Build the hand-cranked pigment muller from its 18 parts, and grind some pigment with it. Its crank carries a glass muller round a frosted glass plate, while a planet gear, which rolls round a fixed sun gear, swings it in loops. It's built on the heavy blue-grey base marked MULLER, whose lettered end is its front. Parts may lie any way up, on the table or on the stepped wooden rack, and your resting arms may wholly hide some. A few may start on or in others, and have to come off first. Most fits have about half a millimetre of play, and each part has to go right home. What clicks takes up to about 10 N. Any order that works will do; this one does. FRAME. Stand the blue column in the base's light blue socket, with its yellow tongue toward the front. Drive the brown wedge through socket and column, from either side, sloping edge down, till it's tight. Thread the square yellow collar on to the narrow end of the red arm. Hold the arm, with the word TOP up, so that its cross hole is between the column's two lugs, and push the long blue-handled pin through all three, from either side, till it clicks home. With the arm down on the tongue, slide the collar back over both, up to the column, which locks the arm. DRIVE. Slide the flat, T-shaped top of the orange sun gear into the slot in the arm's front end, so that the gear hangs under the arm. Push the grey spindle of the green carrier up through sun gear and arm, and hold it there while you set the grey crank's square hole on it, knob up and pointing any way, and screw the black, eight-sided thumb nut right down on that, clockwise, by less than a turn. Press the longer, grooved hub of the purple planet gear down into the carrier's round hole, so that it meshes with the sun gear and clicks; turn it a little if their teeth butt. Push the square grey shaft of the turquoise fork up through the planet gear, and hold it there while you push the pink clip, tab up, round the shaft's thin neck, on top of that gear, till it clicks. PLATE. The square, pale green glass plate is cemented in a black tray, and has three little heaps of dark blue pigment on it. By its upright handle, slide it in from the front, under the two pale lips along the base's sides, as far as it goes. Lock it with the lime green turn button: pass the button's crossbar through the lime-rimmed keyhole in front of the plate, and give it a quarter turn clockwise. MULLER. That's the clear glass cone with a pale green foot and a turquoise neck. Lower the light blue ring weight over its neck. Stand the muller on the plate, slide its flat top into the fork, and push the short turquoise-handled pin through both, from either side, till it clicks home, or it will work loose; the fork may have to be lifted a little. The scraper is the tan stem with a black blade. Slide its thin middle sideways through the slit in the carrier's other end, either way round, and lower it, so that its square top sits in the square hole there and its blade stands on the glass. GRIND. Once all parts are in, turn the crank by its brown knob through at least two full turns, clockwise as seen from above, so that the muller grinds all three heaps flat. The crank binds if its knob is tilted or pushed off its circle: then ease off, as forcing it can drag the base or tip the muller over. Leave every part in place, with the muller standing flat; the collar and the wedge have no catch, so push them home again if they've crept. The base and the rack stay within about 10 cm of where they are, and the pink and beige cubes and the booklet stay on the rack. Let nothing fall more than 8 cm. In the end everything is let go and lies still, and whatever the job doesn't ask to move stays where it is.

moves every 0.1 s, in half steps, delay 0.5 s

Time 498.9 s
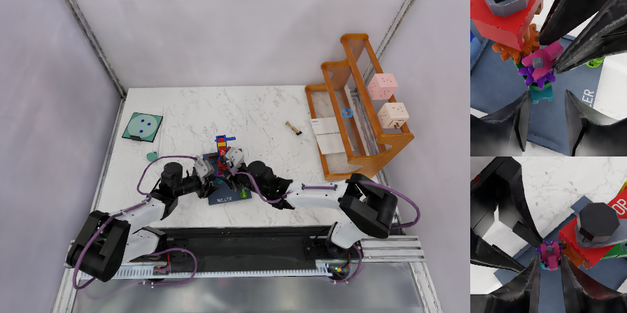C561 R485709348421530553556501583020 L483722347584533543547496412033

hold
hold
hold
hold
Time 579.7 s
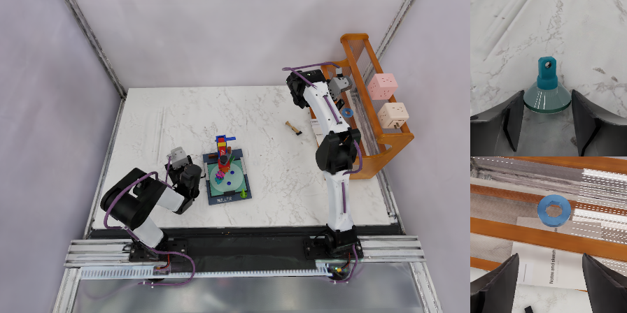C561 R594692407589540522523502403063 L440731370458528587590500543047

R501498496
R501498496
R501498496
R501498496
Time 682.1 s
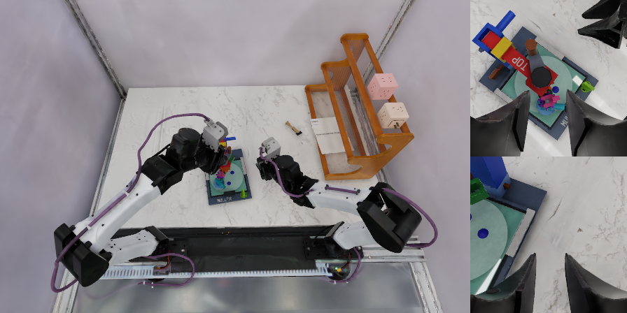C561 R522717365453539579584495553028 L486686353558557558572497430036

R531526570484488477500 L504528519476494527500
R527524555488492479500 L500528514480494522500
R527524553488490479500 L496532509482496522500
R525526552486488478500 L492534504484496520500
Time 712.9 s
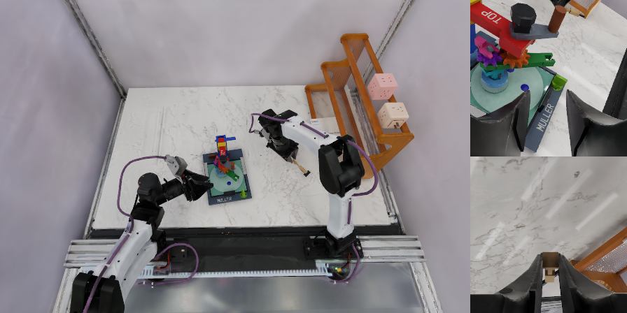C561 R553725370522596519571471564015 L477703340586509550550468420036

R419472497533482554490
R419474495534482556490
R415472497534482556490
R413470496536484557490
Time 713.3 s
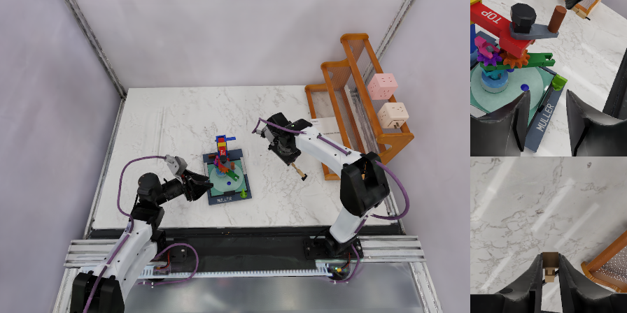C561 R548719364502595533573477564015 L477703340586509550550468420036

R409464498537484559490
R407460497537484559490
R407456497535484561490
R407452497537484562490
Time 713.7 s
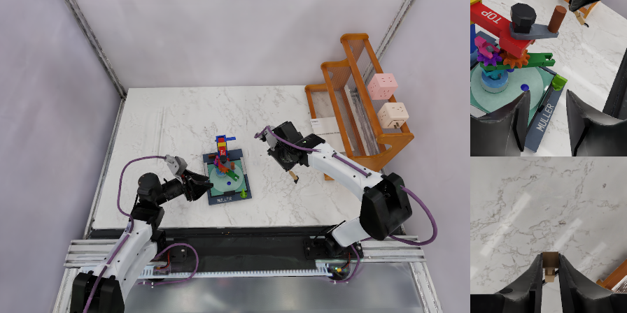C561 R542715360480587546572481566015 L477703340586509550550468420036

R409448495537484562490
R410444493537484562490
R410438493539484563490
R410434493539484563490
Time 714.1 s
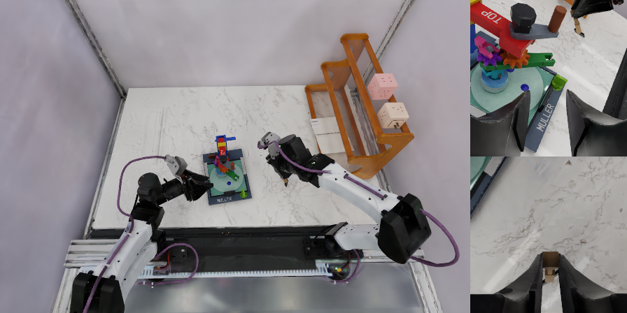C561 R533713355459572556571486569015 L477703340586509550550468420036

R410434489535486558490
R412432490534488553490
R429436497526492543490
R440448502520496534490
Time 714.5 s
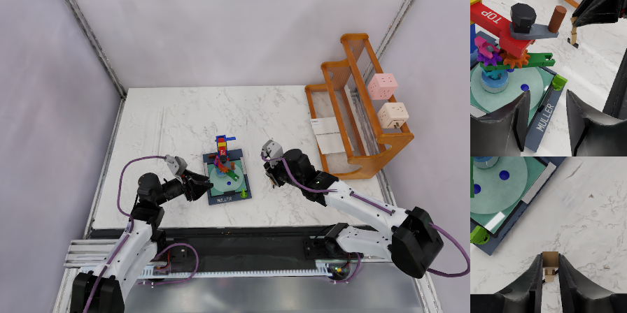C561 R525711351442553562569492572015 L477703340586509550550468420036

R451462505513500526490
R451474500510500521490
R458480498507500517490
R469482503507502515490
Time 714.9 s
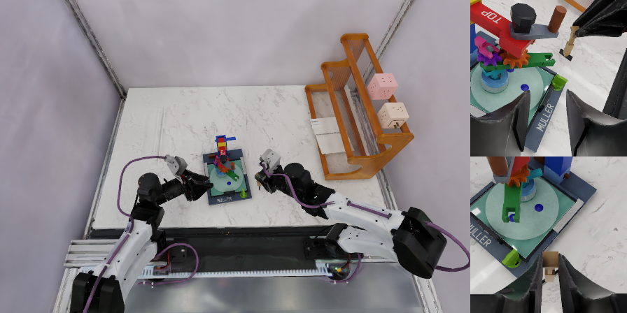C561 R514707346428533561564495577015 L477703340586509550550468420036

R473484503505502513490
R473484503505502513490
R470488501504500512490
R468488500504500512490
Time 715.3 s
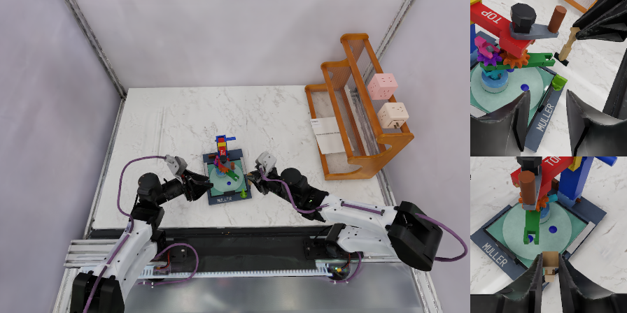C561 R508705345426526562563496577015 L477703340586509550550468420036

R470486501502500511490
R475482505504500512490
R478480507504500512490
R479476510504500512490
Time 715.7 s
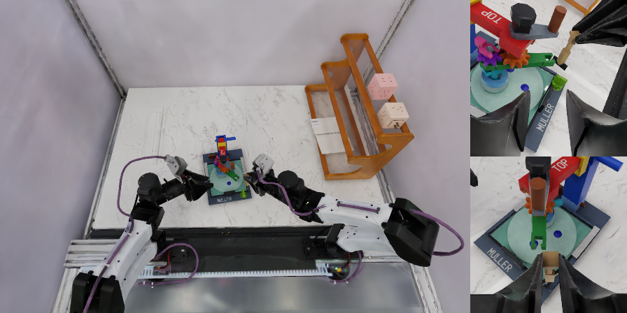C561 R506705344426524563564496577015 L477703340586509550550468420036

R480478508504500512490
R480478508504498512490
R478478507504498512490
R481476506504498512490
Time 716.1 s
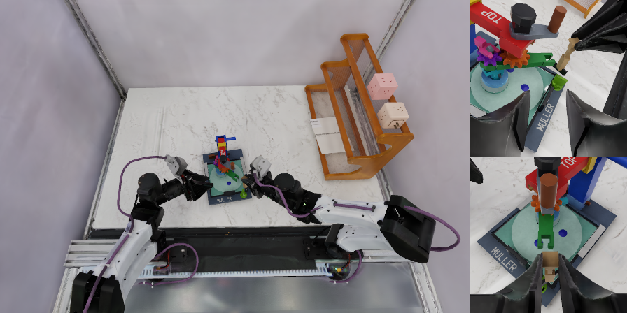C561 R505706343426525563564496577015 L477703340586509550550468420036

R484474506505498511490
R488474504505498511490
R489478502503498507490
R493488500
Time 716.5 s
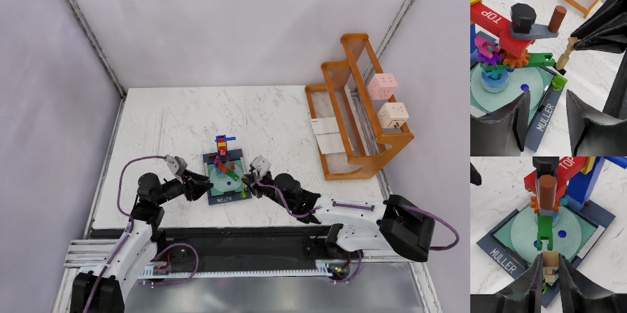C561 R505707343427525563565496576015 L477703340586509550550468420036

R496496499
hold
R501508498
R501506498
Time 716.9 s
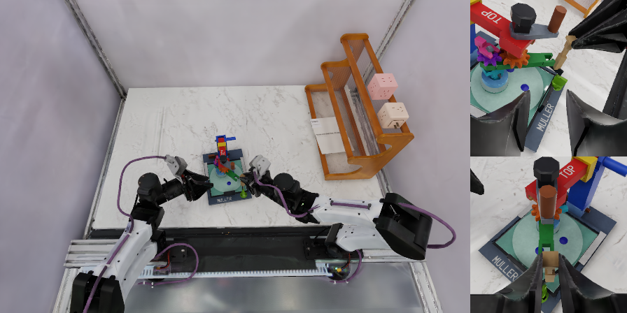C561 R503704344426520564565497576015 L477703340586509550550468420036

R501506498
R501506498
R503506499
R503506499
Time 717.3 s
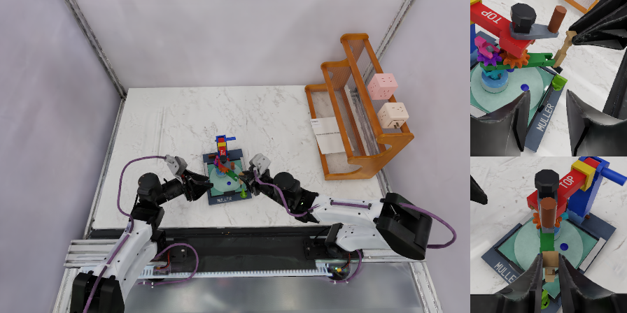C561 R502703344425519564565498576015 L477703340586509550550468420036

R503506499
R503504499
R503504499
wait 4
R497508501
R496514502
